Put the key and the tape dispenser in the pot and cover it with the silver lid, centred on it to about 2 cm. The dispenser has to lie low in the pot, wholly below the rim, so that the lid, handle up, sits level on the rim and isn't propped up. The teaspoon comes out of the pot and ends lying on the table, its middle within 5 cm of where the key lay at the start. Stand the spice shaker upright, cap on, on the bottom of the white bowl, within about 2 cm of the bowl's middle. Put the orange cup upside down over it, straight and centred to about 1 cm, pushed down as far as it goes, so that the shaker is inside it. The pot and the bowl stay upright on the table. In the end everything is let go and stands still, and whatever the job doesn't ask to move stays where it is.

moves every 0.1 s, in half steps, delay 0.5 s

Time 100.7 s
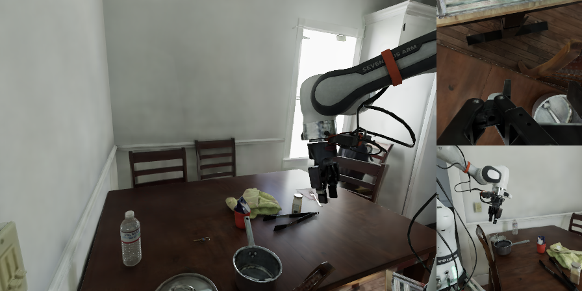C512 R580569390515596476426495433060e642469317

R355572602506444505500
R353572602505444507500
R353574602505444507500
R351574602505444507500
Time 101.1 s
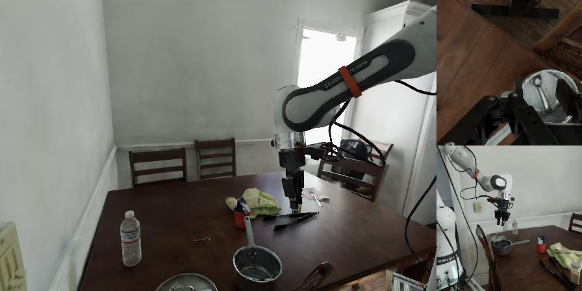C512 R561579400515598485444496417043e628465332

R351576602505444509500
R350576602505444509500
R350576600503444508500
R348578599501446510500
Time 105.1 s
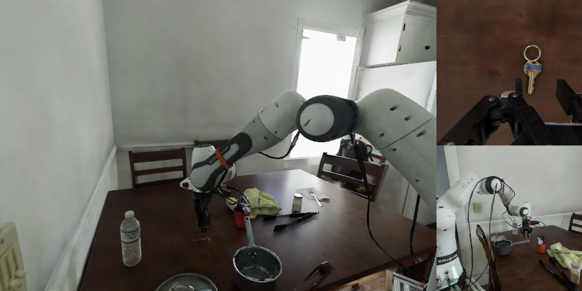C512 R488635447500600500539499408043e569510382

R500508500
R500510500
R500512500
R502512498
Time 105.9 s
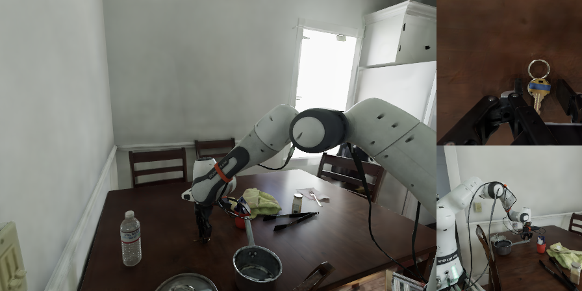C512 R489646447500600499539499408043e567516384

R500506500
R500506500
R500506500
R500506498
R507500495500498500460
R511494491500498500460
R507494495500498500460
R504496496500500498469
R504498496500500498477
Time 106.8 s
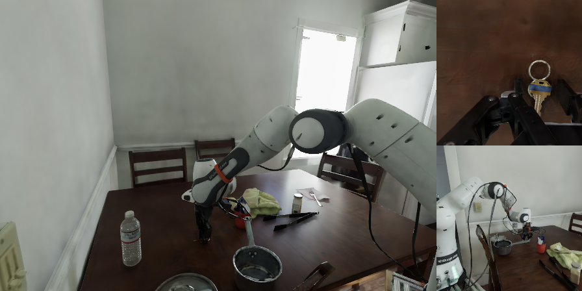C512 R489646447500600500540500408043e567517385

R504498496500500498477
R516478484500504498477
R529458473500506498490
R557436440500520498490
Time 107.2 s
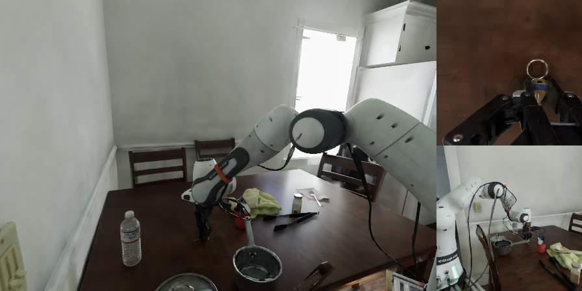C512 R488646447500600500541500409023e567516385

R583412409500532498490
R608394380498542498490
R627380361498546498490
R640376353498550498490
R648378350498552498490
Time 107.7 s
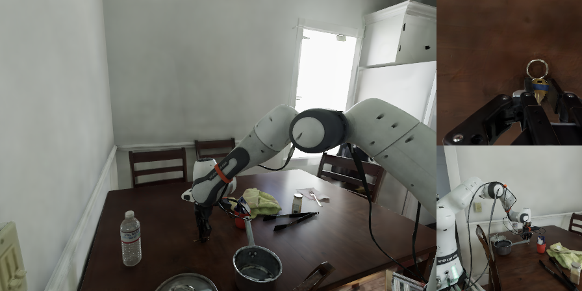C512 R489646447499600500540501408023e567515384

R650380348500552500490
R650384348500552500490
R646388352500552502490
R643390355500552502490
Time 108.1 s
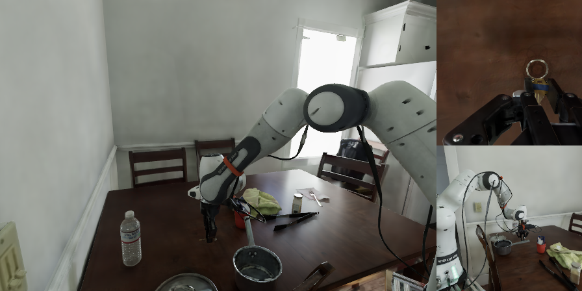C512 R497637435500600500525500403023e572500377

R630400370500546504490
R618412383500542504490
R586442413500534504490
R559470440498526504490
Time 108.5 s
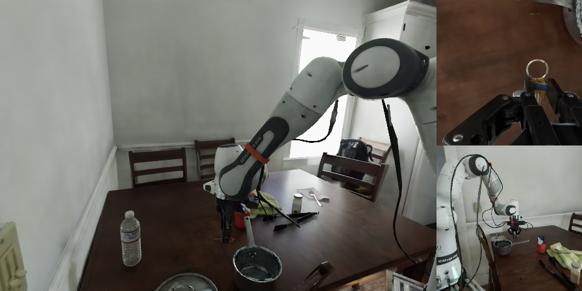C512 R513623418501600501504501400023e584482364

R543486459498518502490
R534494468498514502490
R527494475498512502490
R523490476498510502490
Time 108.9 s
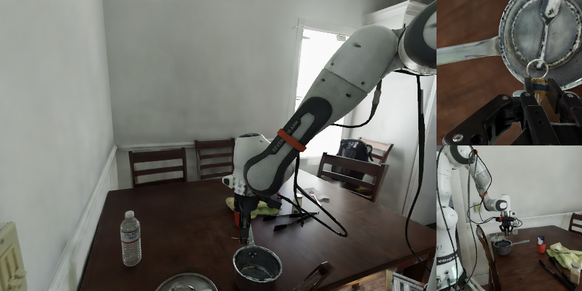C512 R526612402501600501485501401023e598471351

R520488480498510504490
R518486480498510504490
R518486480498510504490
R520486480498508502490
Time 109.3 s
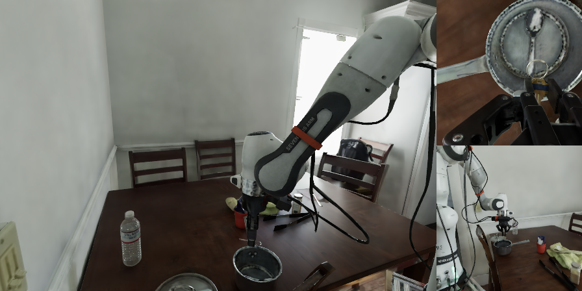C512 R531611398501600501480501402023e603469347

R518486482500506502490
R514486487
R507488493
R502494496
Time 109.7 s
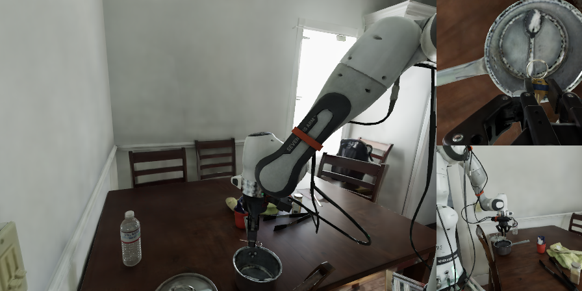C512 R531611398501600501479501402023e603468347

hold
R498504502
R498504504
R498504504
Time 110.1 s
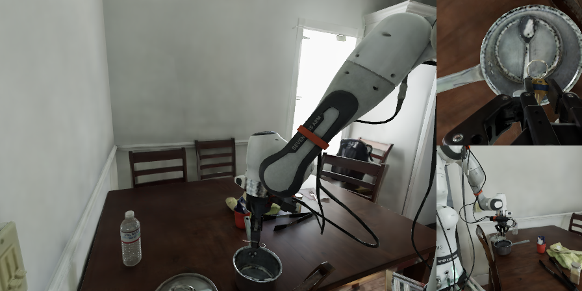C512 R533610396501600500476500403023e606468345

R498504504
R498504504
R496504504
R496504504
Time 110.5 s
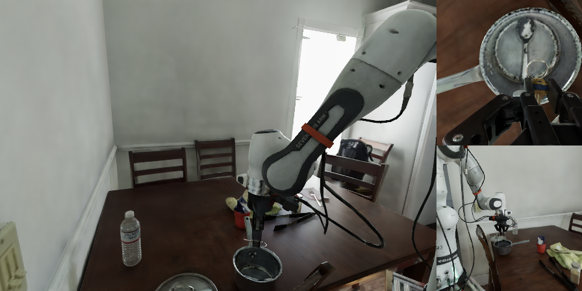C512 R534609395500600501476500403023e607467344

R496504504
R496504504
R496502504
R496500504
R496500504
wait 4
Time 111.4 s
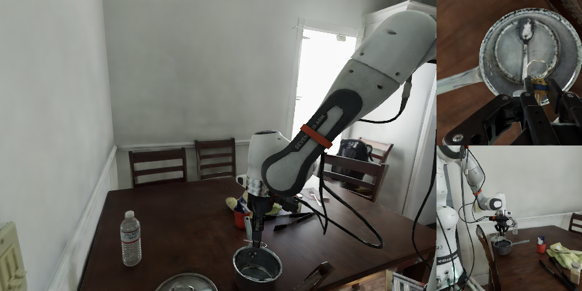C512 R534609395500600500476500403023e607467345

hold
R500508502488498503490
R500518504473498507490
R504538504454496511490
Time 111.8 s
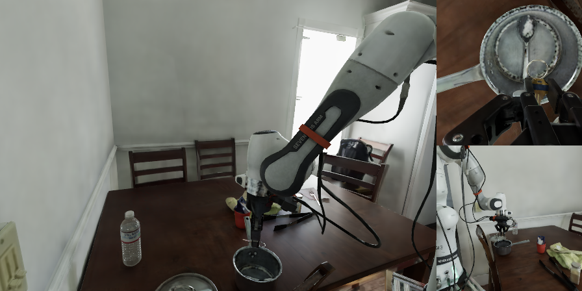C512 R533610396500600500476500403023e606467345

R509552505440494513490
R506574499444494512490
R501588492453494509490
R492600479471494505490
R486602466482496502490
R480594462490498501490
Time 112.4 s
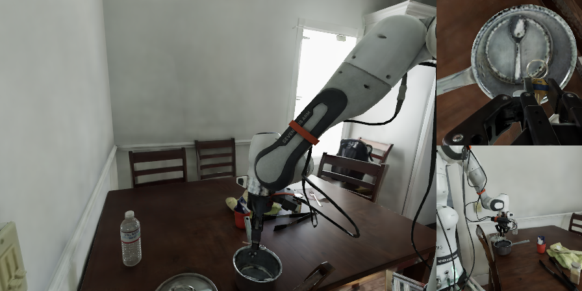C512 R533612394496599487476486404023e604469348

R480586465
R483570476
R486556482
R493534489
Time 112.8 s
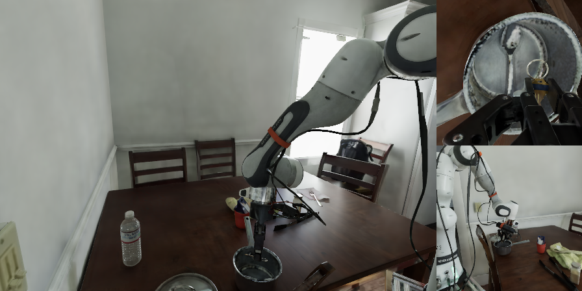C512 R535624393493594466479465408023e594474358

R501518494
R500506498
hold
hold
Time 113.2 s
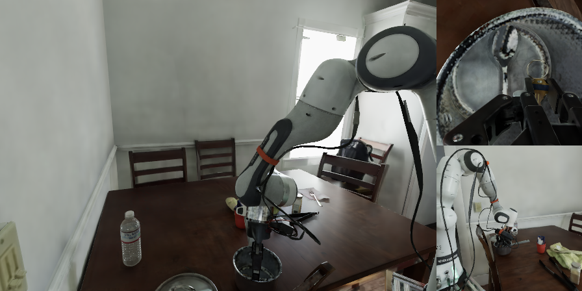C512 R534636388494593463480462410023e586480363

hold
R500498500502502504514
R502498498502500504506
R504498496502500502506
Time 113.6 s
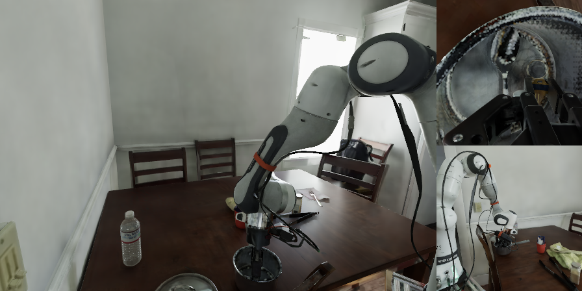C512 R534640387494593463480462410023e584482365

R506498497
R513478495
R517460496
R512460515521500496500
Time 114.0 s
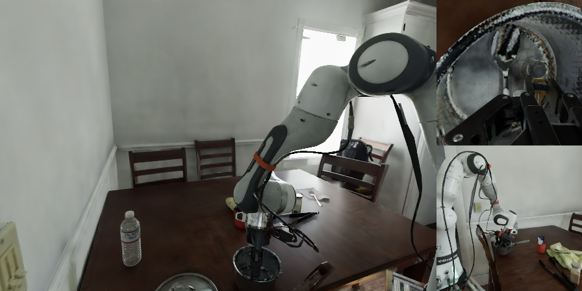C512 R533640387493593463480462409025e584482365

R506466535537500492500
R507480543550500488500
R508490537554500484500
R509496525548502487500
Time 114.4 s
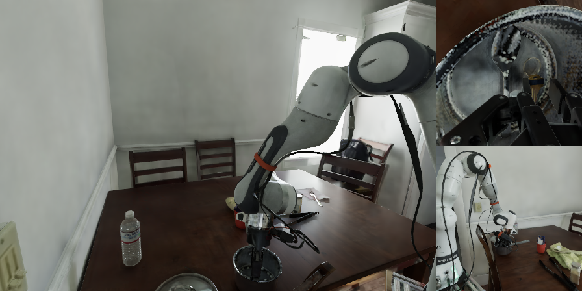C512 R534640387493593463480463409028e584482364

R512498519540502488500
R509510513523502493500
R507522511513502495500
R505532511506502497500
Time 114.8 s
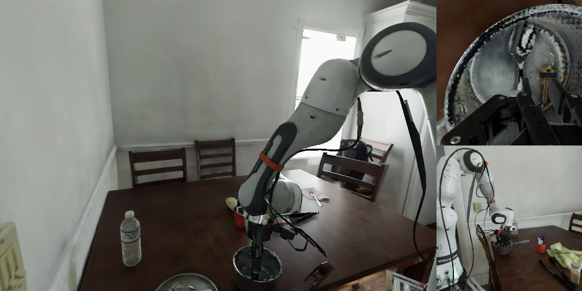C512 R534637393495598480480479404028e586479360

R505542513504502496500
R503536508
R502526504
R496514504
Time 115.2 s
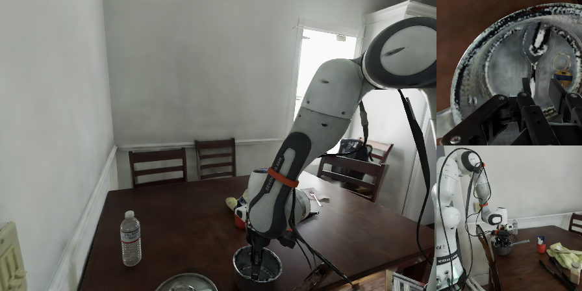C512 R534638395499600498480497402028e583479355

R492506503
R491504505
R491504505
R491504505
